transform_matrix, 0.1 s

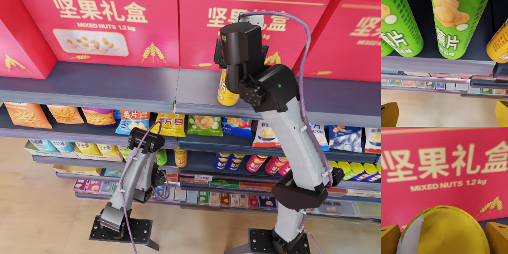R 407 -60 826, 96 -13 -24, -13 -99 0, 71. L 290 240 156, 68 5 -73, 7 -100 0, 83. Camera -85 46 1173, 55 2 -84, 7 -100 2
right matrix: 0.242 -0.129 0.962 0.407 -0.030 -0.992 -0.126 -0.060 0.970 0.001 -0.243 0.826; gripper: 0.071
left matrix: 0.730 0.072 0.679 0.290 0.052 -0.997 0.050 0.240 0.681 -0.001 -0.732 0.156; gripper: 0.083

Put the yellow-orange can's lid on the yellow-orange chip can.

right matrix: 0.237 -0.138 0.962 0.408 -0.026 -0.990 -0.136 -0.061 0.971 0.007 -0.238 0.827; gripper: 0.085
left matrix: 0.730 0.072 0.679 0.290 0.052 -0.997 0.050 0.240 0.681 -0.002 -0.732 0.156
